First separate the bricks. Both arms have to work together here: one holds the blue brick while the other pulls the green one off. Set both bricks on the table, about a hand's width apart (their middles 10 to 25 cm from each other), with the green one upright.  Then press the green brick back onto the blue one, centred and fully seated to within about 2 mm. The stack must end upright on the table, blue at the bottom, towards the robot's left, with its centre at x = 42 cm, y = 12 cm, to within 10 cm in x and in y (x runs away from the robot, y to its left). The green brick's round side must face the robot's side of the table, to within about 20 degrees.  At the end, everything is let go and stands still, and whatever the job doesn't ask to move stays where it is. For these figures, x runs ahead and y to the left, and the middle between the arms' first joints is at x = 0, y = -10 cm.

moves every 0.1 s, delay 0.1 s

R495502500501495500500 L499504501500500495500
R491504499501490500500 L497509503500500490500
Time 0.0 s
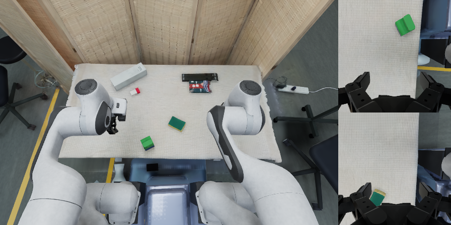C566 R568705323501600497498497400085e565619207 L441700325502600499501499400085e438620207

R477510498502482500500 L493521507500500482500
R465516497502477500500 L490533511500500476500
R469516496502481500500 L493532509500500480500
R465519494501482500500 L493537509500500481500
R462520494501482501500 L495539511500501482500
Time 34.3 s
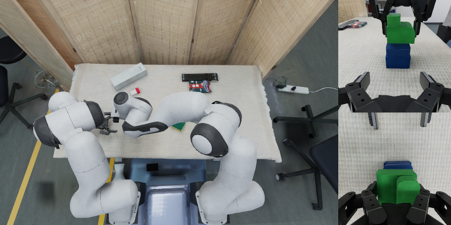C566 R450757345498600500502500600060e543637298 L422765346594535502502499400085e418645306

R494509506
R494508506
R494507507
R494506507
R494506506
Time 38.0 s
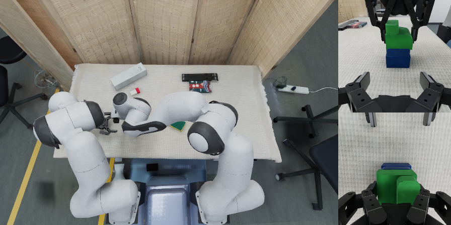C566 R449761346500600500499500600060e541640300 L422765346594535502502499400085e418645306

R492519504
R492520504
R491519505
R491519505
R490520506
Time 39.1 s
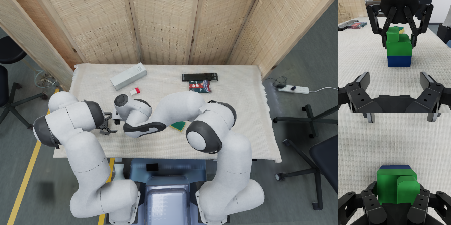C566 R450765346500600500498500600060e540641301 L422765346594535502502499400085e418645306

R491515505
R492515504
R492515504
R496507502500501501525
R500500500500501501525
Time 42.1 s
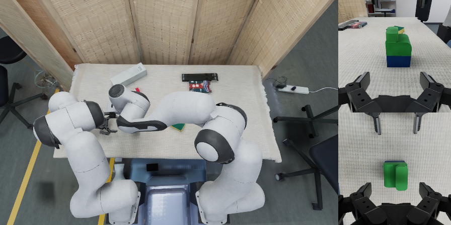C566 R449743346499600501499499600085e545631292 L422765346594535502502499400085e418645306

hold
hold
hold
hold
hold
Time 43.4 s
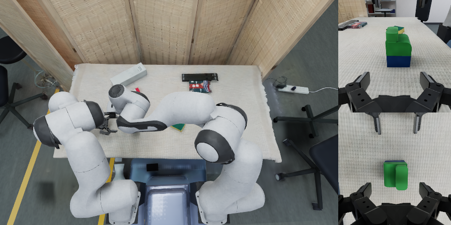C566 R449743346499600501499499600085e545631292 L422765346594535502502499400085e418645306

done
